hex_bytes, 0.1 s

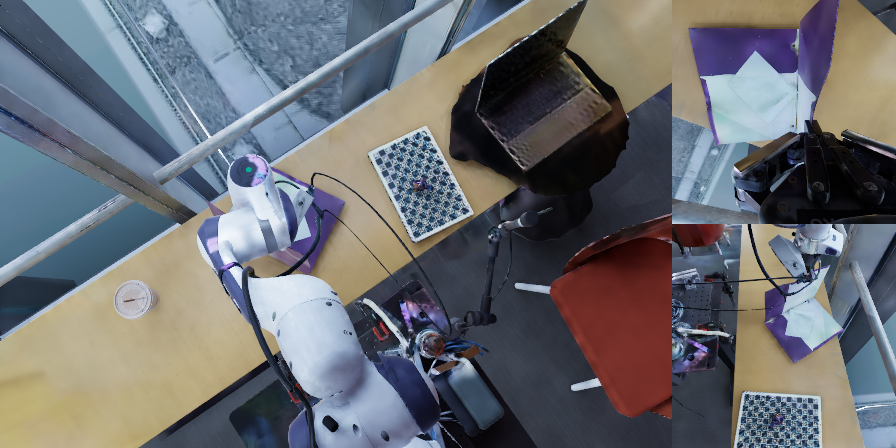R -167 1194 175, -8 98 -17, -44 -19 -88, 2. Camera 1430, 1 99 15, 100 -1 0

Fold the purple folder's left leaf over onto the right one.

8018017FC800800800FF4
